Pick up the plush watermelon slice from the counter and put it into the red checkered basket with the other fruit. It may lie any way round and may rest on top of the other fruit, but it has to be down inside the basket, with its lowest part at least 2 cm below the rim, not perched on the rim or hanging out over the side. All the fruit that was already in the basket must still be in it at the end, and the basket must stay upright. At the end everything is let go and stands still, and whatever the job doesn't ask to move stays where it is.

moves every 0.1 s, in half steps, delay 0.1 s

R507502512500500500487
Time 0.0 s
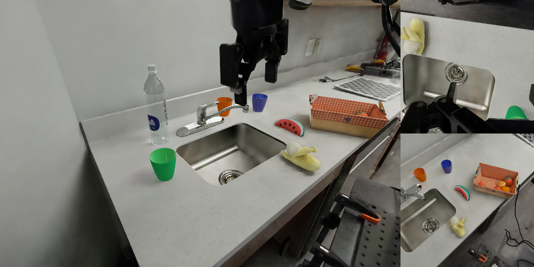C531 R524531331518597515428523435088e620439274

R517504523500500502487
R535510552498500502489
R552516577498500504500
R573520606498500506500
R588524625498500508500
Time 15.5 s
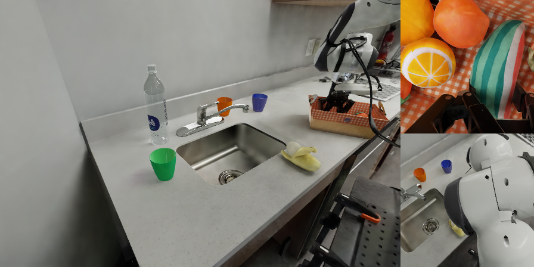C531 R645601445500600498401500513046e608473351

hold
hold
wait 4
R502502500500500498514
R502502500500500498512
R502500500500500498512
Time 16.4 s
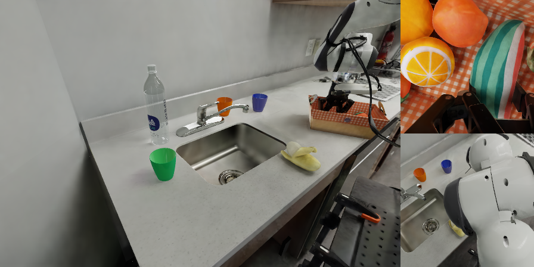C531 R645601445500600498401500512052e608473351

R502500502500500498505
hold
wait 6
R502478500
R502456498
R500418498
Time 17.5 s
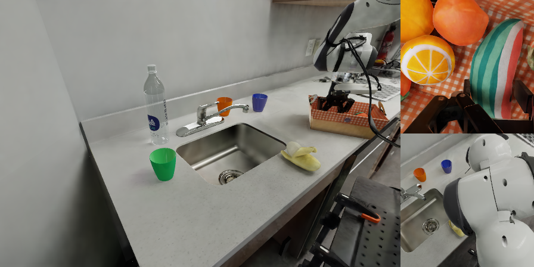C531 R646600446501600499401501512057e608472350

R496386492
R491360488
R489348481498502506500
R489348479498502506531
R489352475496502506531
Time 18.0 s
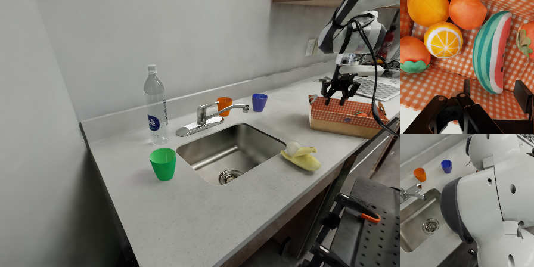C531 R646578448503600501401503512060e608465344

R489370475496500506528
R489388477496500504519
R491426478496502504510
R493460480
R495484480
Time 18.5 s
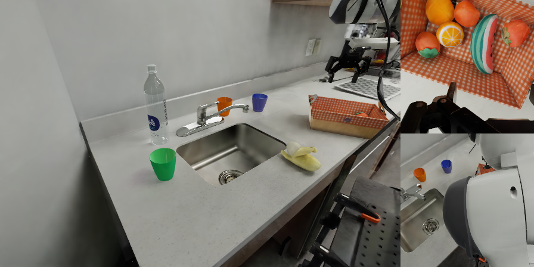C531 R646560448501600501401501512088e610458337

R495494480
R497496482
R497496482
R497494486
R495494490
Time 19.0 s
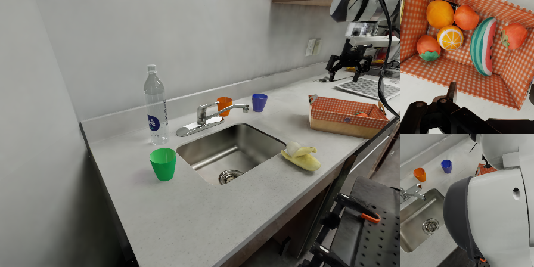C531 R646560446501600499401502512088e610457337

R494494492
R496496496
R496498496
R496502496
R498504498
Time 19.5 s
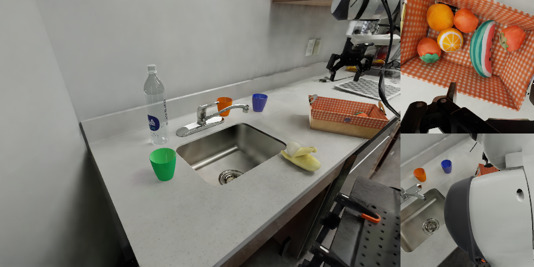C531 R645559445501600499401501513088e610457336

R498502498
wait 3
R502500504
R502502504
R502502504
R502502504
R502502504
R502502504
R502502504
hold
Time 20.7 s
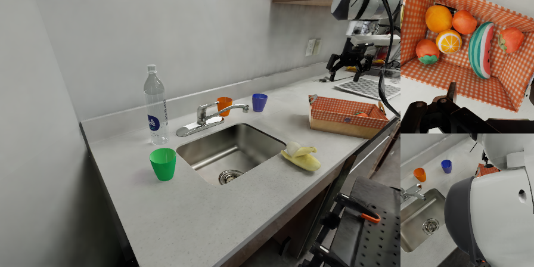C531 R645559445500600499401501512088e610457336

hold
hold
hold
hold
hold
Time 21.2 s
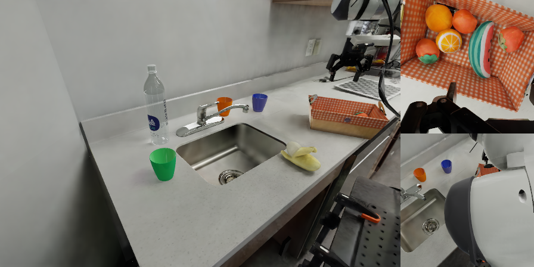C531 R645559445501600499401501512088e610457336

hold
hold
hold
hold
hold
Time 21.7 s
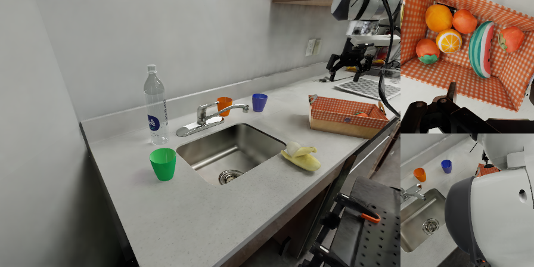C531 R645559445500600499401501512088e610457336

hold
hold
hold
hold
hold
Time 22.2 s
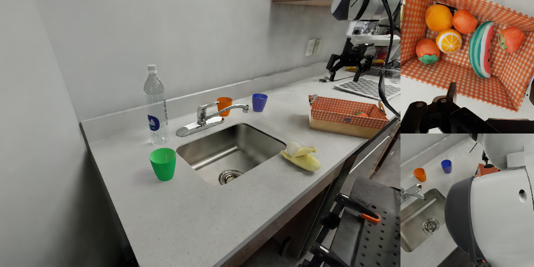C531 R645559445500600499401501512088e610457336

done
